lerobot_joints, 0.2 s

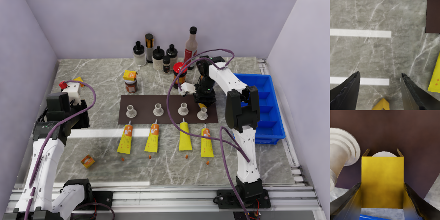R joints 14 134 116 -74 -11 -86, 435 -196 42, -7 19 -98, 98 18 -4, 42. L joints 3 54 51 -41 1 0, 265 318 189, 73 3 -69, 4 -100 1, 48. Camera -181 1 957, 53 -1 -85, -1 -100 0
{"right_j1.pos": 13.8, "right_j2.pos": 134.1, "right_j3.pos": 115.6, "right_j4.pos": -73.7, "right_j5.pos": -10.8, "right_j6.pos": -85.8, "right_grip.pos": 51, "left_j1.pos": 3.4, "left_j2.pos": 53.8, "left_j3.pos": 51.3, "left_j4.pos": -41.1, "left_j5.pos": 0.6, "left_j6.pos": 0.3, "left_grip.pos": 59}

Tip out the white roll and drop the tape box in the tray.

{"right_j1.pos": 9.7, "right_j2.pos": 132.4, "right_j3.pos": 116.6, "right_j4.pos": -75.3, "right_j5.pos": -12.8, "right_j6.pos": -90.5, "right_grip.pos": 0, "left_j1.pos": 3.4, "left_j2.pos": 53.8, "left_j3.pos": 51.3, "left_j4.pos": -41.1, "left_j5.pos": 0.6, "left_j6.pos": 0.3, "left_grip.pos": 58}
